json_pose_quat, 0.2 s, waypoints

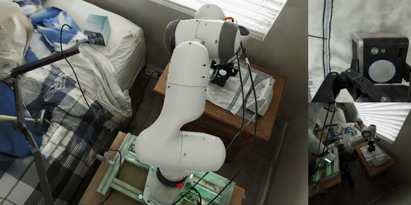R 612 -54 324, 0 -1 -100, -3 -100 1, 75. Camera -202 -3 1433, 41 17 -89, 40 -92 1
{"arm": {"position": [0.612, -0.054, 0.324], "rotation": [0.003, 1.000, -0.015, -0.002], "gripper": 0.075}}

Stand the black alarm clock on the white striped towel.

{"arm": {"position": [0.610, -0.054, 0.325], "rotation": [0.003, 1.000, -0.016, -0.002], "gripper": 0.040}}
